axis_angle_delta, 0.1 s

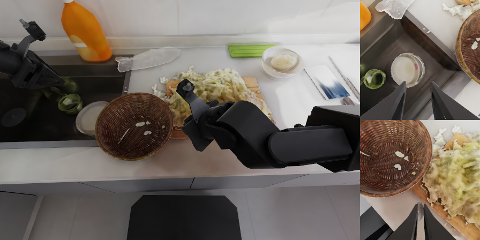R 415 3 120, 42 43 -80, 71 -70 -1, 8. L 541 372 157, 35 -35 -87, -71 -71 0, 35. Base. Camera 219 25 489, 50 0 -87, 1 -100 0

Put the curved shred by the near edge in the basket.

right position: -0.2 2.2 -0.4; rotation: -0.11 0.18 0.98 6.1; gripper: 0.3
left position: 0.0 0.0 0.0; rotation: 0.05 0.04 1.00 0.1; gripper: 3.7
